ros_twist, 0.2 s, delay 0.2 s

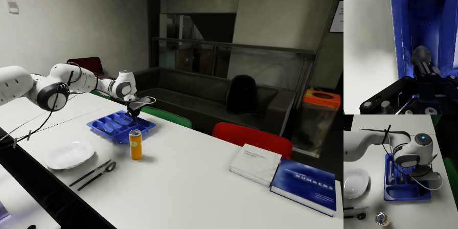R 836 23 30, 15 -2 -99, -98 11 -15, 0. Camera 9 -831 626, 75 51 -42, 57 -82 3

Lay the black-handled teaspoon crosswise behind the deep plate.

twist: {linear: {x: -0.004, y: -0.009, z: -0.015}, angular: {x: 0.00, y: 0.00, z: 0.00}}
gripper: {position: 0.000}
